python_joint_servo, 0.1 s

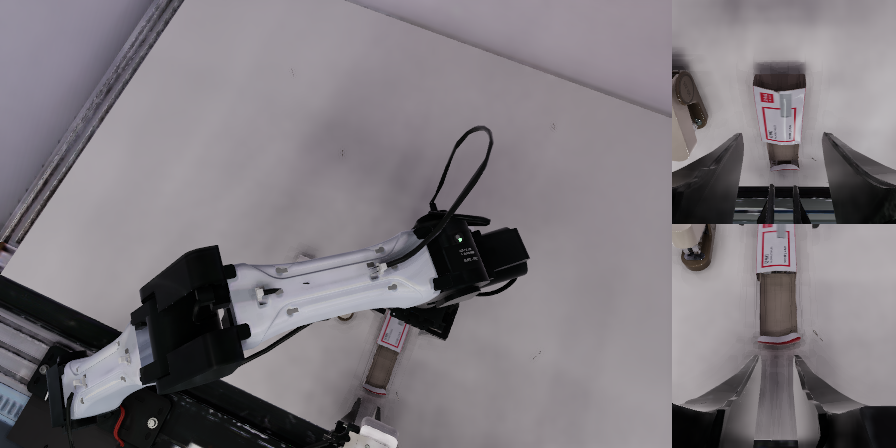R joints 93 104 48 -43 70 98, 133 -45 40, 94 0 -34, 1 -100 3, 22. L joints -50 135 118 -72 -3 -50, 271 -43 51, 6 1 -100, 1 -100 -1, 53. Camera 143 11 759, 29 12 -95, 40 -92 1
right.servo_j([1.623, 1.816, 0.832, -0.748, 1.221, 1.716])
right.gripper.move(0.022)
left.servo_j([-0.872, 2.353, 2.053, -1.254, -0.052, -0.871])
left.gripper.move(0.053)

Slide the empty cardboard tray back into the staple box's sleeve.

right.servo_j([1.624, 1.819, 0.837, -0.745, 1.215, 1.722])
left.servo_j([-0.871, 2.352, 2.042, -1.249, -0.050, -0.869])
left.gripper.move(0.054)
